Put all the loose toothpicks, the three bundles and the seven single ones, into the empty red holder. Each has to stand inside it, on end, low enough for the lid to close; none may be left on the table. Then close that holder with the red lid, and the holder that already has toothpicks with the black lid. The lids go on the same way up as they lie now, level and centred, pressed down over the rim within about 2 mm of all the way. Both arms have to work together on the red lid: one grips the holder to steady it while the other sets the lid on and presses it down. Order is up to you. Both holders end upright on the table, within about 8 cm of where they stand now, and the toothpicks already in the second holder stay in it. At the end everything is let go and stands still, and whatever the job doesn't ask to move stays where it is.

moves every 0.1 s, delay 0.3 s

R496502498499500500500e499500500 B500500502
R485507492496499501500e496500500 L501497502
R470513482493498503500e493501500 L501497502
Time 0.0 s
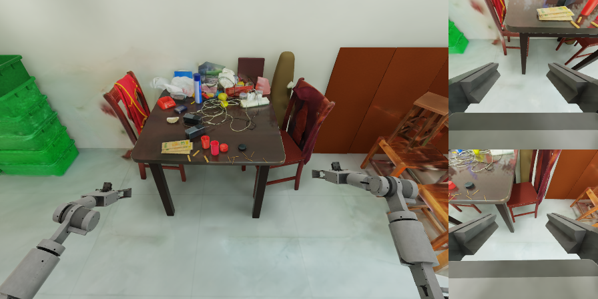C543 R613685414499567574600499503075e619640274 L383699398499568573600502500075e382642258 E500543

R456517473490497505500e489501499 L500498502
R447520463487497505500e486501500 L500498501
R441520453484497504500e484501500
R438519444482497503500e481501500
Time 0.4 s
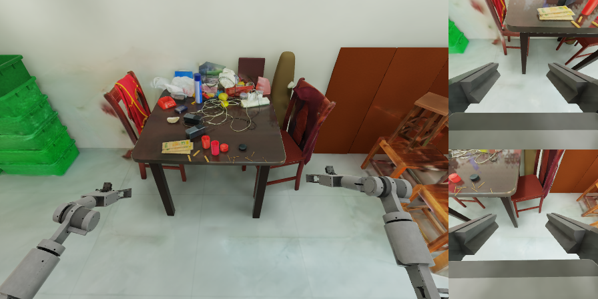C543 R603690407494573568600503505075e616640274 L383699398499568573600502500075e382642258 E500543

R440515438482497502500e480500499
R445511432481498501500e480500498
R452506428481499499500e480500498
R459501428483499497500e480499497
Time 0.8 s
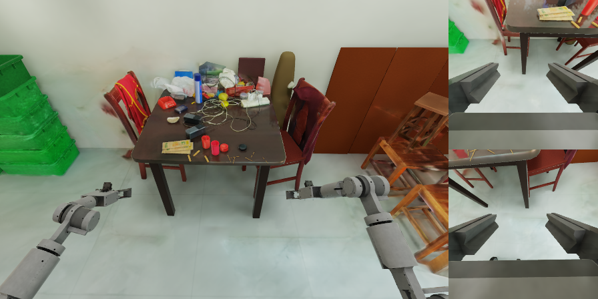C543 R577698384487587547599511507075e609640273 L383699398499568573600502500075e382642258 E500543

R467497430484499496500e481499497
R475494434485500495500e483499498
R483491441488501494500e485498498
R489489449490501494500e487499498
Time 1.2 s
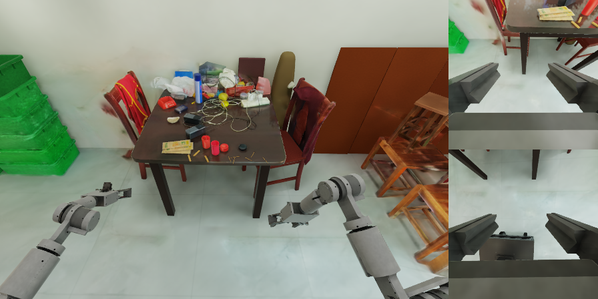C543 R557700352488597521599511505075e600640272 L383699398499568573600502500075e382642258 E500543

R493490460492500495500e489498499
R497492472495500496500e492499499
R499495485497501497500e496499499
R501498496e498499501
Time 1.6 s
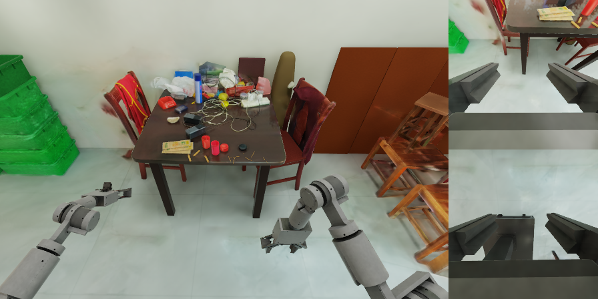C543 R550696327496600503600504502075e594640271 L383699398499568573600502500075e382642258 E500543

hold
hold
hold
hold
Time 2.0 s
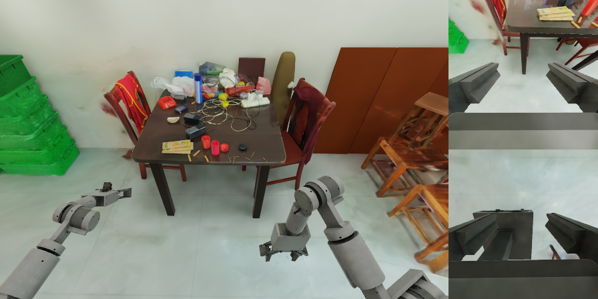C543 R549694321499600499600501502075e592640271 L383699398499568573600502500075e382642258 E500543

L506502499499500499500e501500501
L522506497496501497500e505500505
L543512492493503495500e511500510
L563515487490504493500e516500514
L579515480486505492500e520499519
L589512472484506493500e524498522
L594509463482508495500e527496523
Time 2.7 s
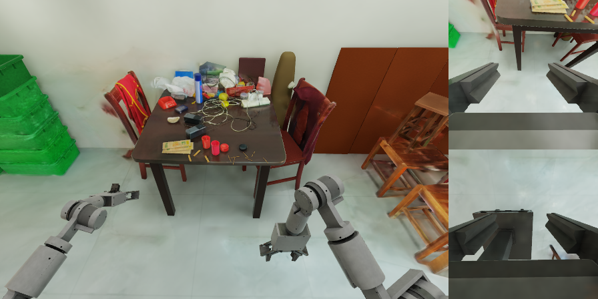C543 R549694321500600499600500502075e592640271 L399704395506575566600494497075e386642262 E500543

L594504454481509496500e529495525
L588497447481510499500e530493524
L578492442482511502500e531491524
L565487440484511505500e531490522
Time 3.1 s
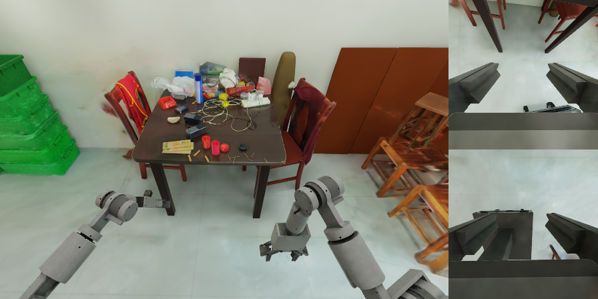C543 R549694321500600499600500502075e592640271 L434708382518587545598485491075e395641270 E500543

L551483441486511508500e531488521
L537480446488510510500e529487520
L524479453490509511500e526487517
L515480462493508510500e523488514
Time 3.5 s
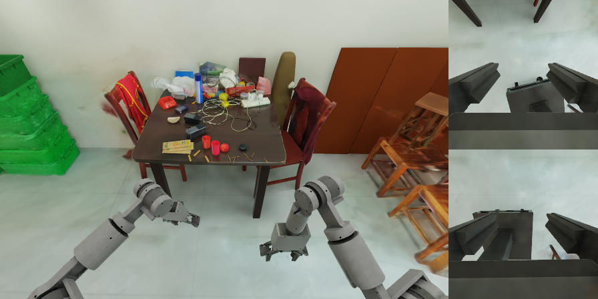C543 R549694321500600500600500502075e592640271 L465705356518597518597485480075e408637280 E500543

L508482471495506509500e518490510
L503486479497504507500e514492507
L501492489499503504500e508496504
L501497496e503498502
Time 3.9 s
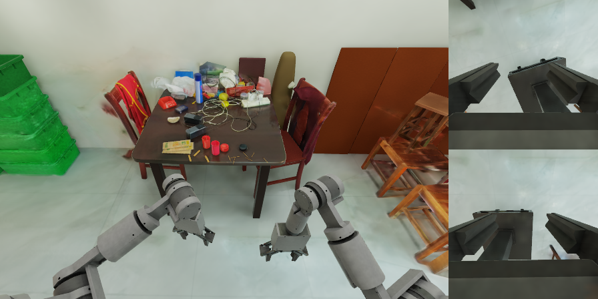C543 R549694321500600500600500502075e592640271 L475696337505600502595496470075e418632287 E500543

hold
hold
hold
hold
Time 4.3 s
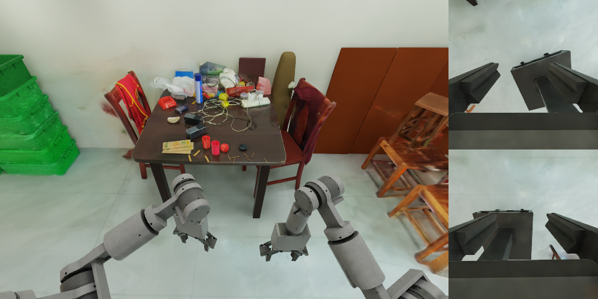C543 R549694321500600500600500502075e592640271 L476694333499600500594501467075e422630289 E500543

B505501500
B510501500
B515502500
B518502500
B519502500
B519502500
B520503500
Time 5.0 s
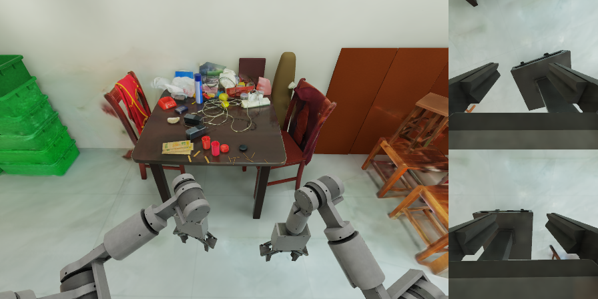C543 R549694322500600500600500502075e592640272 L476694334499600500594501467075e422630289 E500543

B520503500
B520503500
B519503500
B519503500
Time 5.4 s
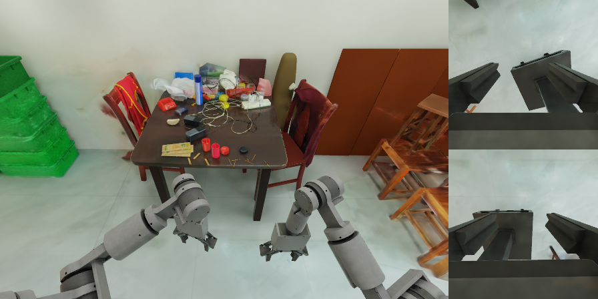C543 R544694321500600500600500502075e587639271 L470693333499600500594501467075e416630288 E500543

B519503500
B519503500
B520502500
B520502500
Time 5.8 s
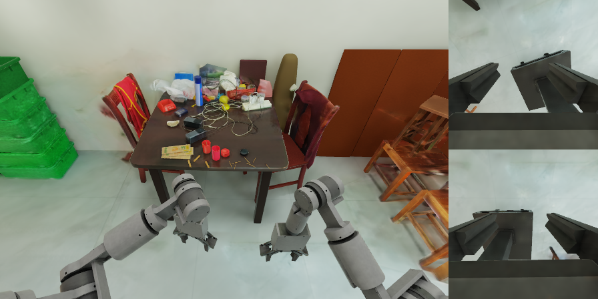C544 R551697323500600500600500503075e595642273 L478696334499600500595501468075e424633289 E500543

B520502500
B520503500
B519503500
B519503500
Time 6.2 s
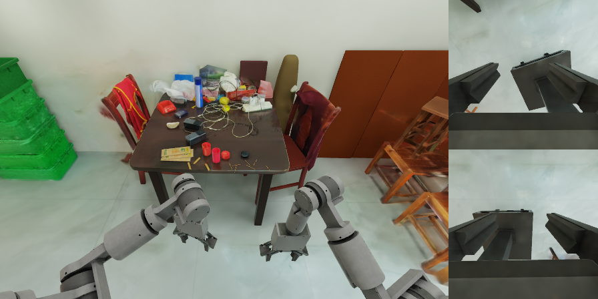C544 R549699321500600500600500503075e592644271 L475698331499600500595501468075e421635286 E500543

B519503500
B520503500
B520503500
B520503500
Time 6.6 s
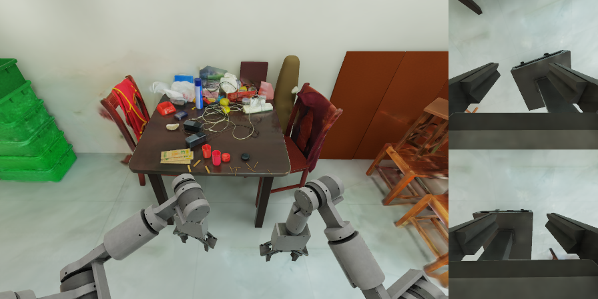C543 R551694318500600500600500502075e594639267 L478693329499600500594501466075e423630285 E500543

B520502500
B519502500
B519502500
B519503500
